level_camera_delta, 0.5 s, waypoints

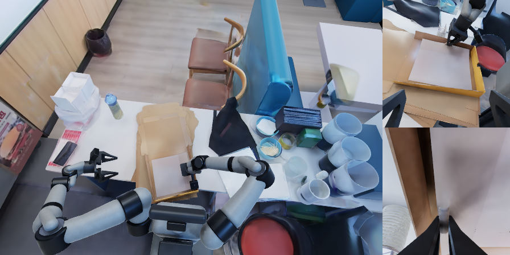R 7 1140 406, -5 97 24, -97 1 -23, 8. L -351 958 359, 93 33 19, 27 -24 -93, 90. Camera 1186, 1 86 52, 100 -1 0

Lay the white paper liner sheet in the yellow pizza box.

R503517498498499501492 L500500500500500500501
